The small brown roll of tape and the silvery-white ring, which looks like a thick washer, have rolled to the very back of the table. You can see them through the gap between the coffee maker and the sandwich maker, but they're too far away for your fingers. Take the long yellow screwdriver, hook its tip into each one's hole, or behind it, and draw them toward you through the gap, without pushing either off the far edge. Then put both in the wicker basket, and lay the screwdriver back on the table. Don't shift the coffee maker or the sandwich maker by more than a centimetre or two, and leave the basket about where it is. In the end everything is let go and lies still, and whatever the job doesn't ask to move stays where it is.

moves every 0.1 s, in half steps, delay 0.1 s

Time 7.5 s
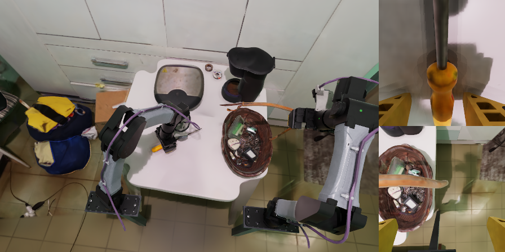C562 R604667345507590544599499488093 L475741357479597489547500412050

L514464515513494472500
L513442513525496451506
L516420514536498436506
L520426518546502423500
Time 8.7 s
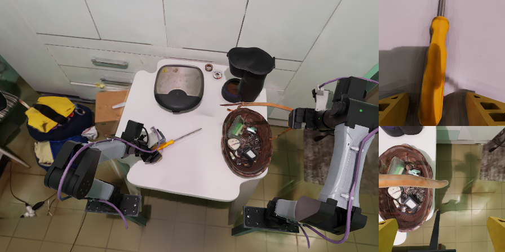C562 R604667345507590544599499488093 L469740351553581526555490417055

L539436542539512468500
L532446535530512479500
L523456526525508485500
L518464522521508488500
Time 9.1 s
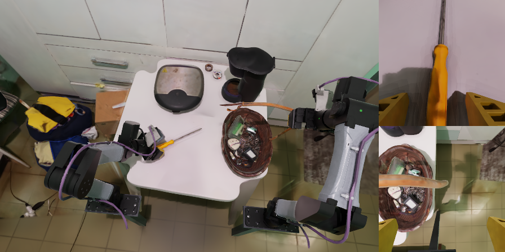C562 R604667345507590544599499488093 L472736354563570533552492415055

L516466520519506490500
L514470517515506490500
L509478513512504495500
L505484510510502497500
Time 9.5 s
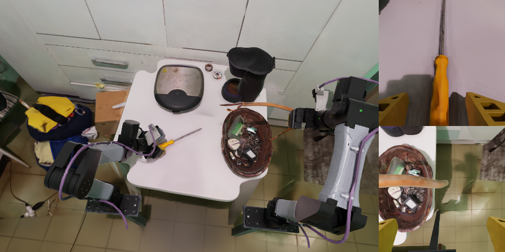C562 R604667345507590544599499488093 L473734355567566534550495413055

L503488508506500499500
L501490506
L500494502
hold
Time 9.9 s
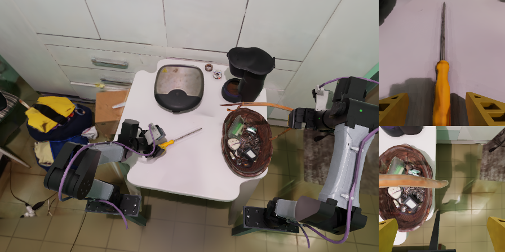C562 R604667345507590544599499488093 L474732356568564536549497413055

hold
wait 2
L496518496500502500500
L493536495
L491554489498504500496
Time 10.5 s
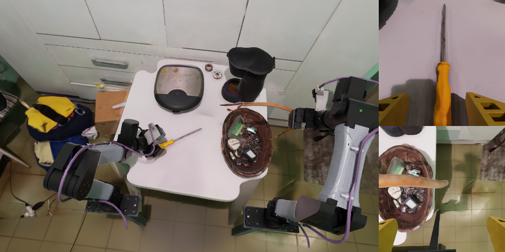C562 R604667345507590544599499488093 L474732357568563537549498413055

L488570483496504500500
L490554485
L495534492
L500514498504504498460
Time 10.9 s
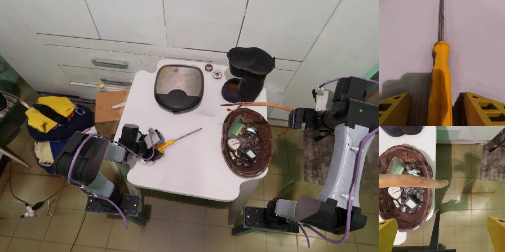C562 R604667345507590544599499488093 L472740355567565535548497413052

L499514494500504498460
L497514490498502498468
L497514490496502498481
L497514490496502498481
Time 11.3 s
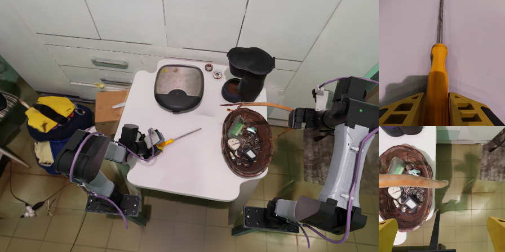C562 R604667345507590544599499488093 L472740356568564536547499412020

L499514488496502498481
L499490488
L497466488
L514430499481490494490
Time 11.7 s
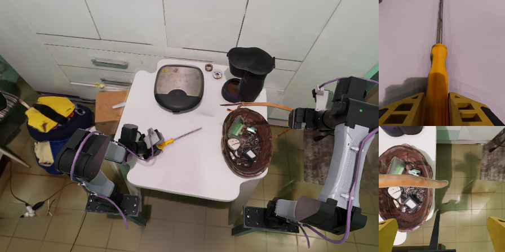C562 R604667345507590544599499488093 L472740355569563536547498412020

L532396517472482487490
L561404542451466475490
L580430550432456469490
L588454555416446464490
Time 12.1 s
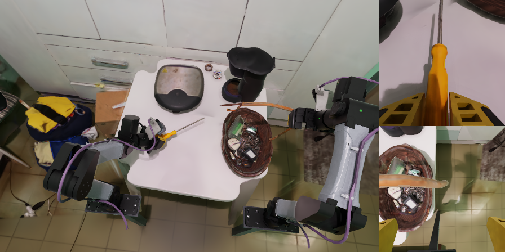C562 R604667345507590544599499488093 L478725360572559535552486416020

L591462565410440465490
L593446579412436463490
L596428589416434462490
L596420595416434462490
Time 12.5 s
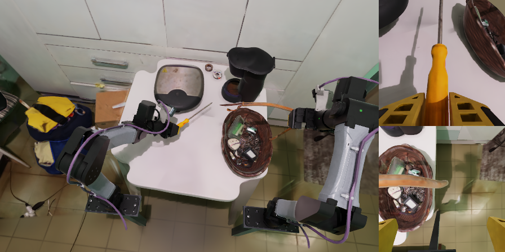C562 R604667345507590544599499488093 L494719370576558528562446443020

L594420593414434463490
L588422591412434463490
L584424590412434463490
L576424589412434463490
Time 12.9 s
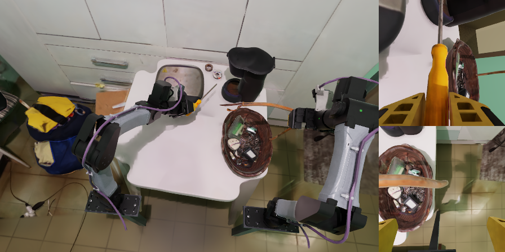C562 R604667345507590544599499488093 L509706386580553528558420486020

L571426587412436463490
L561430586412436463490
L553434587412436463490
L544448598414438465490
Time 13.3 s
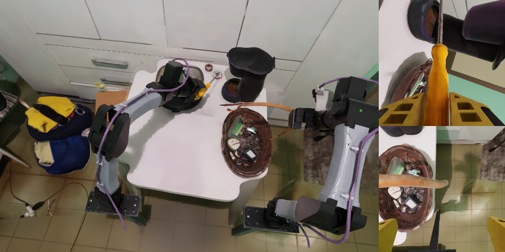C562 R604667345507590544599499488093 L521694401583547531537413533020

L539460609416440466490
L525500608435454477490
L512536597455468489490
L495552573470478499490
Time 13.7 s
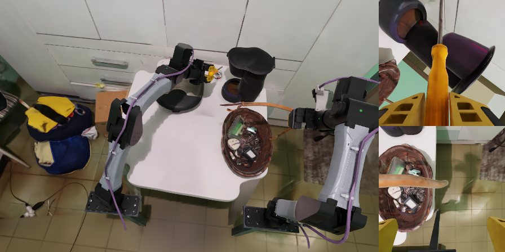C562 R604667345507590544599499488093 L530687417584543534512425565020

L490546555480484502490
L491520529488490501490
L497494514496492500490
L501480508
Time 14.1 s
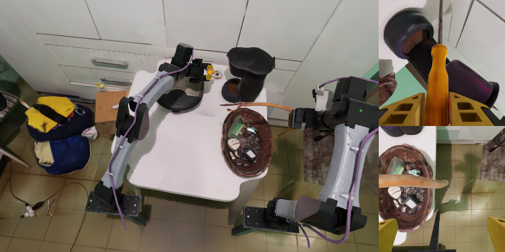C562 R604667345507590544599499488093 L529696425581547534509432573020

L501480508
L501482506
L501486506
L501490506
